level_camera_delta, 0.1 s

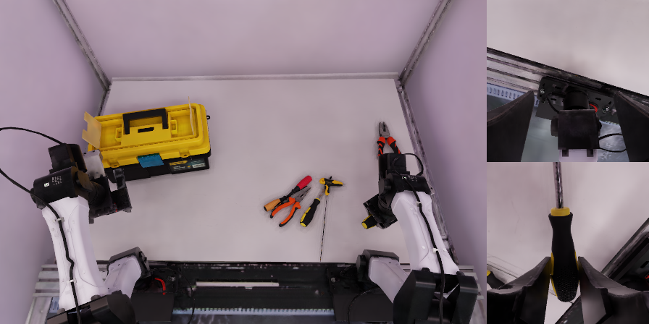R 341 886 323, 30 94 15, 47 -1 -88, 31. L -364 779 307, -10 94 32, 95 0 30, 88. Camera 975, -3 87 50, 100 3 0

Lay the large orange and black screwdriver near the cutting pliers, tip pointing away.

R497501509500495501469 L500500500500500500501
